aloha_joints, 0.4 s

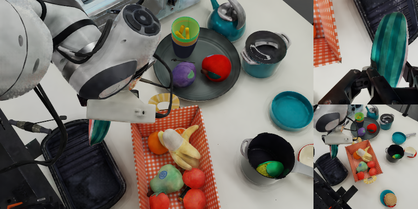R joints -13 13 25 -136 12 135 -52, 430 139 141, -26 18 -95, -77 55 32, 42. Camera 280 -258 960, 28 35 -89, 78 -63 0
[-0.233, 0.220, 0.442, -2.367, 0.203, 2.361, -0.900, 0.47]

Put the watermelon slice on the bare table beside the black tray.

[-0.063, 0.406, 0.507, -2.366, 0.288, 2.574, -0.650, 0.02]
